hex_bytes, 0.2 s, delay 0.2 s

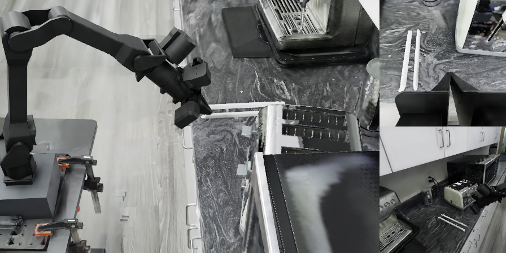R 44 757 882, 69 72 1, -2 4 -100, 0. Camera 864, 0 68 74, 100 0 0

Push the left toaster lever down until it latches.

8778717F07D77EB81DFC9
